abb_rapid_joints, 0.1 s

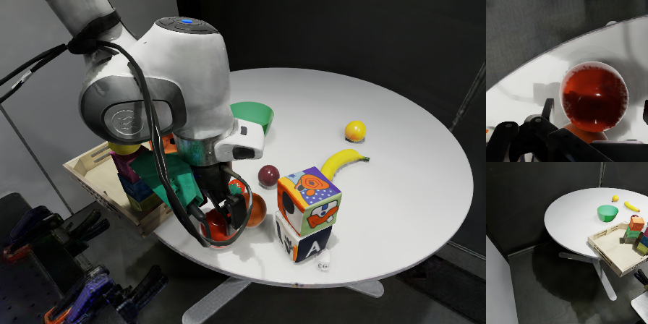R joints -14 19 -9 -146 10 165 -22, 411 -188 62, 1 0 -100, 15 99 0, 88. Camera 190 -448 487, 58 50 -65, 63 -77 -3
MoveAbsJ [-13.7,18.9,-9.1,-145.5,9.7,164.9,-22.4], vmax, fine, tool0;
g_MoveTo 88.4;

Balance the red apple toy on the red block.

MoveAbsJ [-14.8,21.5,-8.0,-143.9,10.7,165.8,-23.4], vmax, fine, tool0;
g_MoveTo 88.0;
